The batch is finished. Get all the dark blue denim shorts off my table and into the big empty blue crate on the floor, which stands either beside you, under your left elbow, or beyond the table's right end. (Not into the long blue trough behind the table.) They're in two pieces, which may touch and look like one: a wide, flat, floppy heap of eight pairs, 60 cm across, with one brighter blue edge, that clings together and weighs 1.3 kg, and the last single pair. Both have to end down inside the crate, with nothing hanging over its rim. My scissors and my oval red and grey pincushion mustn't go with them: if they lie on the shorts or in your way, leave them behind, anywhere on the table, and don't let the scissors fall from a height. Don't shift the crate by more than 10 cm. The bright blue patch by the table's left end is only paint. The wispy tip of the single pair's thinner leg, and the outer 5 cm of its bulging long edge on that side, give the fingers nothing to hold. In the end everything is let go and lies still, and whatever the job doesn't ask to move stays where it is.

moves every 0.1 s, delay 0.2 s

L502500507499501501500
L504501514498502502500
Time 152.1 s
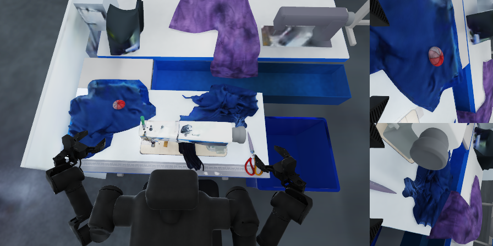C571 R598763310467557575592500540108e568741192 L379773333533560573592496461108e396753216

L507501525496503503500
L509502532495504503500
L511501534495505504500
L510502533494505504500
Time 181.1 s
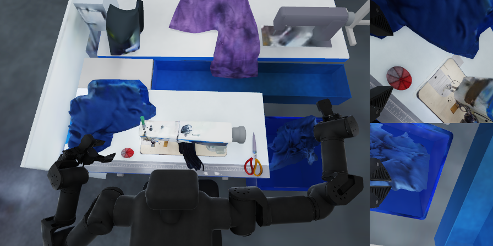C571 R679767339526593524593469520008e621688253 L398770311535586536571500429084e376734209

R503510489497501500493
R503510489
R504510490498500499493
R504510488497501499493
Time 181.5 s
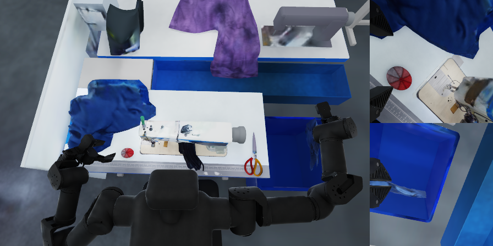C571 R680772335526594521593470520007e621689253 L398770311535586536571500429084e376734209

R503507491
R503508492498500499494
R504509491497500499495
R503512490497500499500
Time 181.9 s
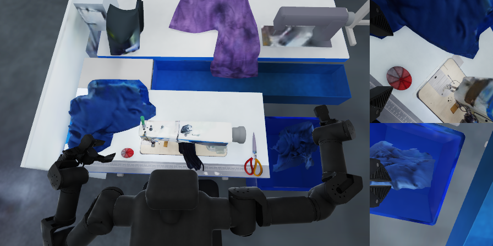C571 R680775332526595518593470520003e621688253 L398770311535586536571500429084e376734209

R500500500500500500500
R500500500
hold
R502501497
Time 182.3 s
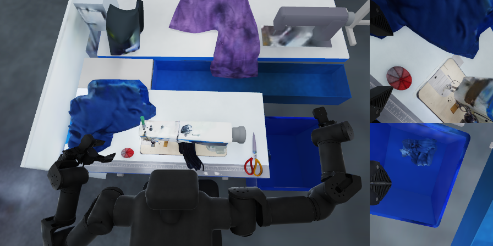C571 R680778331526595517593471521000e621689253 L398770311535586536571500429084e376734209

hold
hold
hold
hold
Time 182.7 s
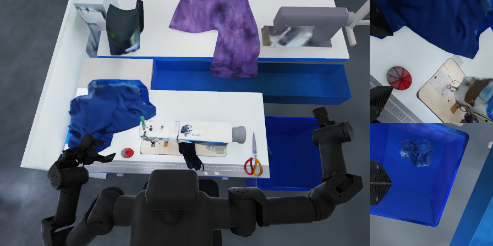C571 R680778330526595517593471521000e621688252 L398770311535586536571500429084e376733209

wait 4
R495497503500498501514 L496500503498501501492
R490494505501497502508 L492499507497502502492
R488492507501496502506 L490499509496502503493
R489493505501496502500 L491499508496502503500
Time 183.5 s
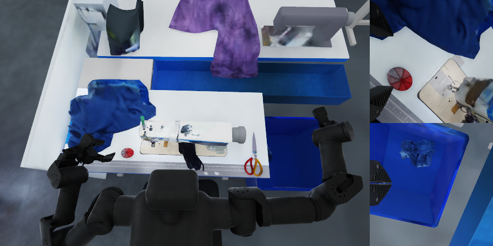C571 R679777331525595518593471522004e621688252 L397770312535587534570500429081e375732211

R490494506501497503500 L493499507497502502500
R491493504501497502505 L492499507497502502491
R489492507502496503505 L491499507496502503491
R489492506502496503500 L491499507496502503493
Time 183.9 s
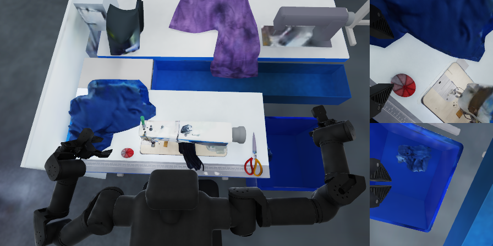C571 R674774334520596521593475527007e621684251 L393769315532590529568500426075e368728219

R489493505502497502500 L491499508496502503500
R490494505501497502500 L492499507497502503500
R491493506501497502506 L491499508497502503489
R490492507502496502506 L491500508496502503489
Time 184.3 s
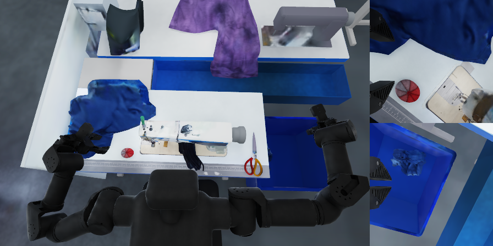C571 R670772335516596523592477530010e621681250 L390769318528593524566499425068e364723224

R488491507502496503500 L490499509496502503491
R490492505502497503500 L490499509496502503500
R489493506502497503500 L489499510496502503500
R494495504 L493499506497502502500e493484512
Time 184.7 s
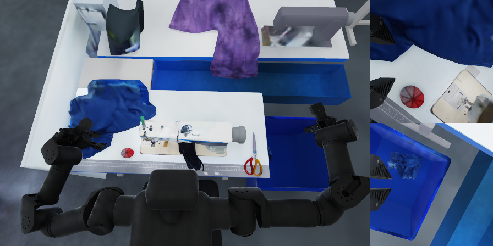C571 R666769338511596526592480535016e621679249 L386768322525595518564498423058e360718231

R493495504501498501506 L493499507497501502489e494485512
R491494505501497502506 L490500509497500503489
R490493506502497502500 L489500511497500503492
R491493506502497502500 L489500511497500502500
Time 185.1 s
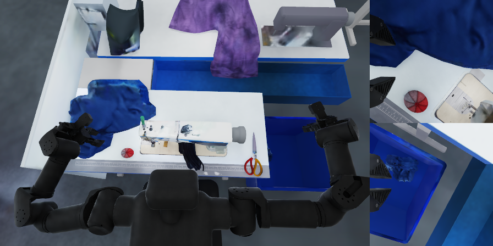C571 R662767339508596528591482537018e621678248 L383768325522597513562497422052e358711237

R491493505501497502500 L489499511498500503500
R491494505501497502500 L489499511498500503500
R491492507502497502506 L490500511498499502493
R491492506502497502506 L490501512499497502493
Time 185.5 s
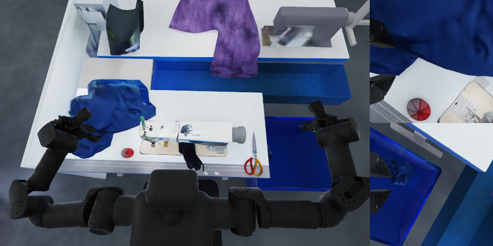C571 R659765341504595530590484541021e621677248 L379768329518598510562496422047e356705243

R490492506502496503505 L490501512499497501495
R489493505502496503500 L490500512499497501500
R491493505501497502500 L488500513499496502500
R492494504501498502500 L488500510499497502500
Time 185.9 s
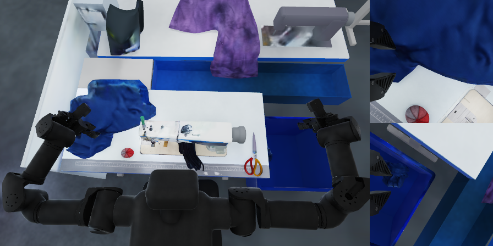C571 R655763343499595532588486545027e621676247 L376768334517598509564495424041e355696249

R490493507502497502506 L487502509500496502500e502486508
R489492507502496503506 L494505508501494500500e501499505
R488491507502496503500 L496503510502493499500
R489491507502497502500 L495503510502493499500
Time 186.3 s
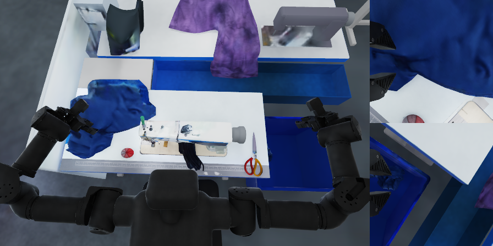C571 R651761345495594534587488549030e621675247 L373768339515598510569497427041e356684254

R490492506502497502500 L494503509502494500500
R489491507502496503506 L495503509502495500500
R489491507502496503506 L495502510502494499500
R489490508502497503500 L495502510502493499500
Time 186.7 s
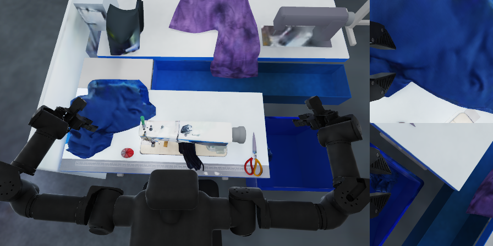C571 R646758347490593535584490553033e621675247 L371769343515598514575498434041e356683256

R489491507502497503500 L495503510502494499500
R490492507502497502500 L495503509501495499500
R490492507502496502506 L495503509501494500500
R488491508502496503506 L495503510502493500500
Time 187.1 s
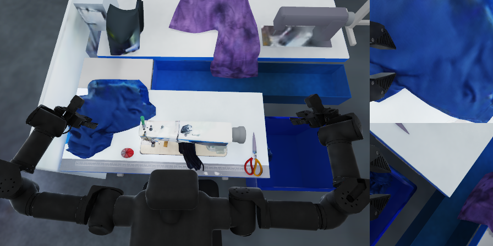C571 R641755350484592537582492557038e621675247 L370770347516597519581498441041e357682258

R488491508502496503505 L495504509502493499500
R489491507503497503500e499497502 L495504509502494499500
R491492507502497502500e499497501 L496503509501495500500
R492493505501497501506 L496503508501494500500
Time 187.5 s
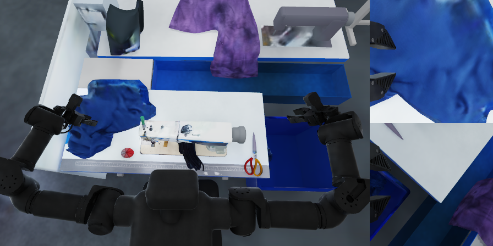C571 R636752353477590538579494561043e621675247 L368772351515596523586499449041e358681260

R490492506502497502506 L496504508501494500500
R488492506502496503500 L496506507500493500500
R487491507502496504500 L497506507500493500500
R490492507502497503500 L496505506501494500500
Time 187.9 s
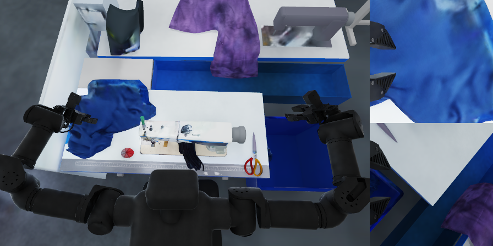C571 R632749354473588538576495565048e621675248 L367773354513596525590499457041e358680262

R491492507502497502506 L497505505500495500500
R491492507502497502506 L498506505499494500500
R491492507502497502500 L497506505499494501500
R492492506502497502500 L497506504500495501500
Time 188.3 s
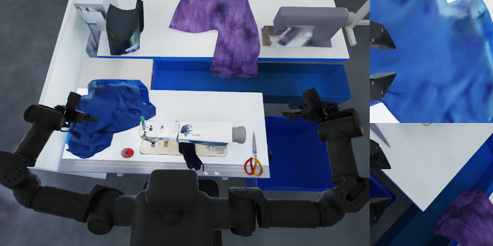C571 R627747357468587539573496568053e621677249 L366775357511596526594498466041e359680265

R493492505502497502500 L498505503500496500500
R494493505502498502500 L499505503499496500500
R496495504 L498503503499497501500
R496495504501499501506 L498503503500497501500
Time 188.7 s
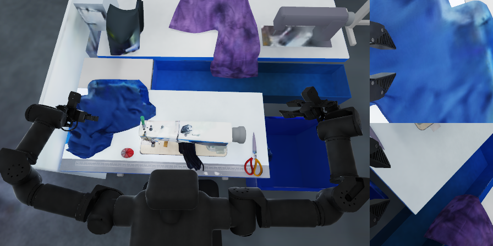C571 R624744358464585539570497571054e621679249 L366777358509596526596498472041e360680267

R495495504501498502506 L498504502500497500500
R495495504 L499504502500497500500
R497495504501499501500 L499503502
R497495503 L499502502499498500500
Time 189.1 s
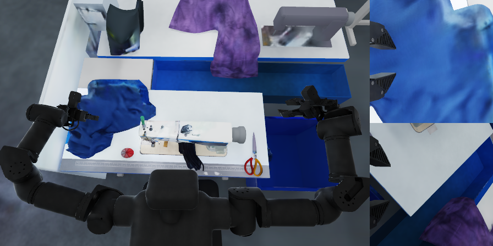C571 R622743359462584539569498573059e621680250 L365778358508596526597499476041e361680269

R496496503501499501500 L499502502499498500500
R497496503 L498502502500498501500
R496496503501499501500 L499503501500497501500
R496496503501498501500 L500503502
